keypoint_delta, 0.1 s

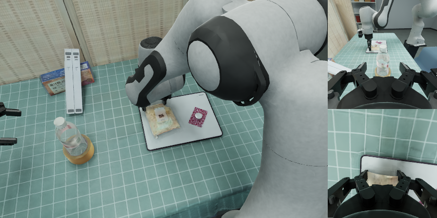R -32 777 543, 0 100 0, 94 0 34, 73. L -411 575 327, 89 41 20, 22 -1 -98, 85. Camera 803, 1 83 56, 100 -1 0

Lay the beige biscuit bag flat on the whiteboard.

R500500501533500511468500487 L500500500500500500500500500
